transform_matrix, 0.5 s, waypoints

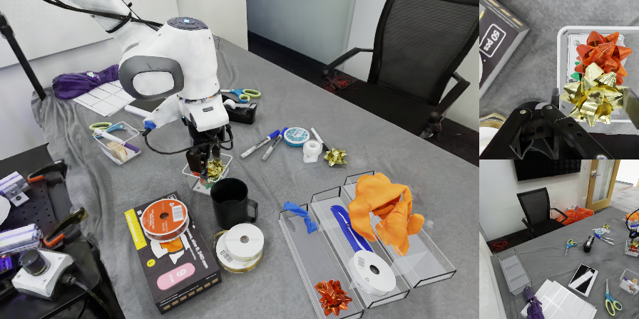R 505 -215 89, 0 0 -100, 85 53 -1, 67. Camera 269 -720 609, 40 62 -67, 81 -58 -5
matrix: -0.527 0.850 -0.005 0.505 0.850 0.527 -0.003 -0.215 0.000 -0.005 -1.000 0.089; gripper: 0.067

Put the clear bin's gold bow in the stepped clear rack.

matrix: -0.527 0.850 -0.005 0.506 0.850 0.527 -0.002 -0.211 0.001 -0.005 -1.000 0.089; gripper: 0.000
